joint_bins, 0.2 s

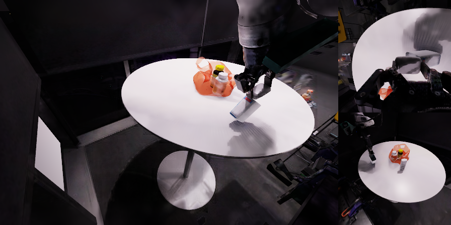R joints 6 13 15 -130 -28 121 54, 454 78 133, -12 -45 -88, 21 86 -47, 59. Camera 294 520 332, 65 -44 -62, -54 -84 3

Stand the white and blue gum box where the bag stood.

143 147 126 149 117 97 141 57
